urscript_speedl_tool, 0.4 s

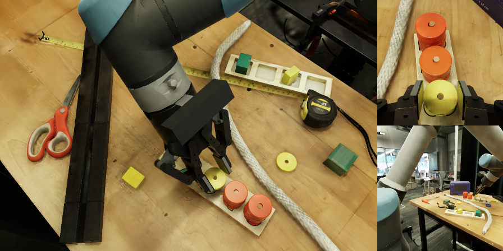R 34 472 158, 44 79 -43, -70 0 -71, 33. Camera 538, -1 89 46, 100 1 0

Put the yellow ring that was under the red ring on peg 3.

speedl(in_tool([-0.008, 0.001, 0.009, 0.00, 0.00, 0.00]), a=5)
rq_move(195)
